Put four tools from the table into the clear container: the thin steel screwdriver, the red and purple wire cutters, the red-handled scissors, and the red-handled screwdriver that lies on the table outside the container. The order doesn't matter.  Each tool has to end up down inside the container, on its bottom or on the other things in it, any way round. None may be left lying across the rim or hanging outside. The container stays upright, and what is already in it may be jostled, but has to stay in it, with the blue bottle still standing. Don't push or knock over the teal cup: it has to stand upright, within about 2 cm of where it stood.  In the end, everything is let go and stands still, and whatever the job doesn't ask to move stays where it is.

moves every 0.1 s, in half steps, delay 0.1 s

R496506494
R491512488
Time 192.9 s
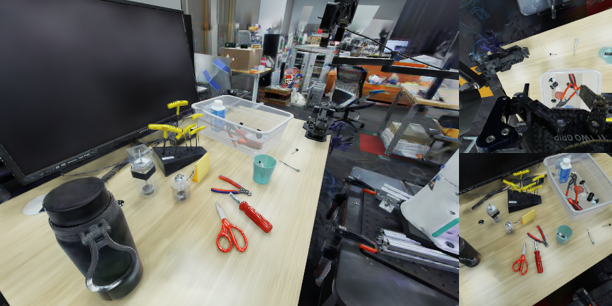C533 R574505416509598518427519434087e652435317

R479530471
R466546454498500502500
R455558440498502504495
R453564434498502504495
R455564434498502504500
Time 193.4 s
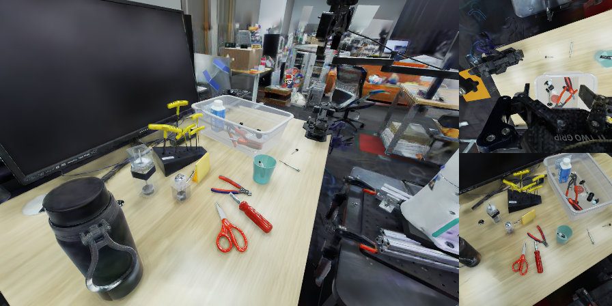C533 R570511410510598517428518433084e652435317

R455562434498502506500
R455562434498504506500
R455562436496504506500
R455564434496504506495
R453564436496504506495
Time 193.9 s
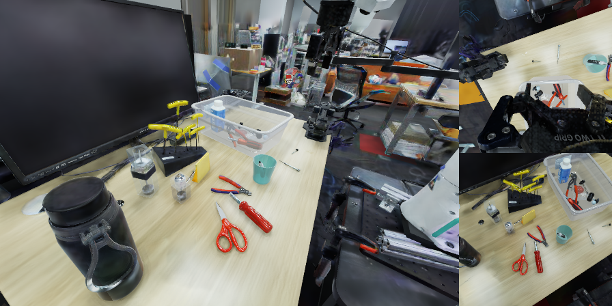C533 R562523398509599514427516433082e651435317

R453566436496504506500
R453566436496504504500
R453566434496504504500
R451566434496504504500
R451566434496502504494
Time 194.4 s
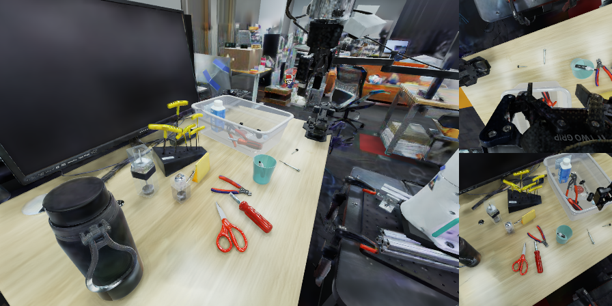C533 R555535386507599512426513434077e649435318

R451566434496502504494
R451566436496504504500
R451566436496504506500
R451566436496504506500
R453566434494504504500
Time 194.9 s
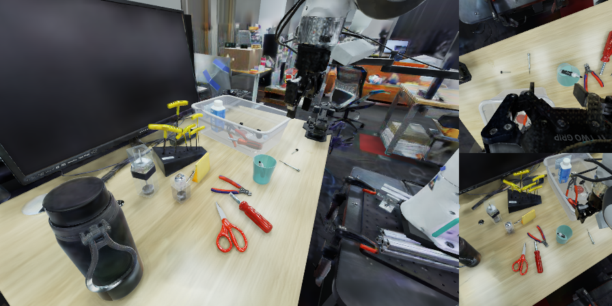C533 R547546376506599510426511434071e644434321

R453566434494504504495
R453566434494504504495
R451566434494504504500
R451568432494504504500
R451568432494504504500
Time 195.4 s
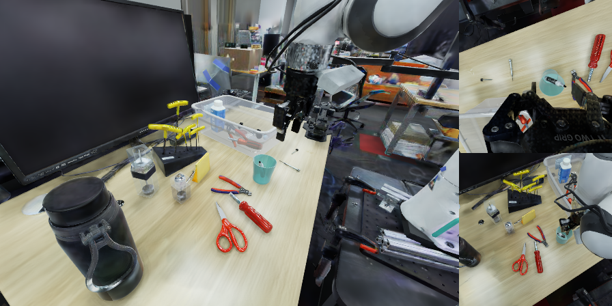C533 R539559363504600507425507434066e634434325

R451568432494504504500
R451568432494504502495
R449566432494504502495
R445564434494504502500
R441564435496504504500
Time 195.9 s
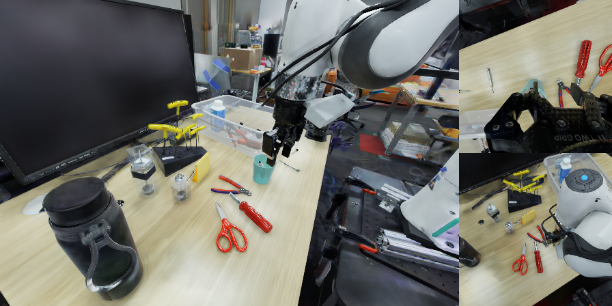C533 R532572350502600504424504435061e623435329

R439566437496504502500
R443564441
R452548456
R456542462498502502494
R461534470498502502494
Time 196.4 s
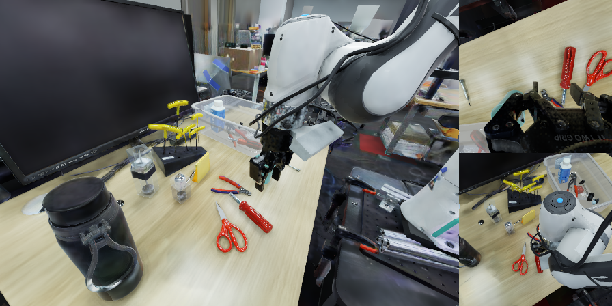C533 R525583340502600502424502436060e611438334

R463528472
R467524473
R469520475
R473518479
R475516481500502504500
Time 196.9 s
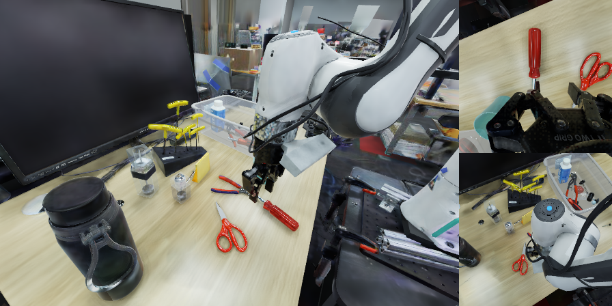C533 R521588335502600501423502436055e605441336

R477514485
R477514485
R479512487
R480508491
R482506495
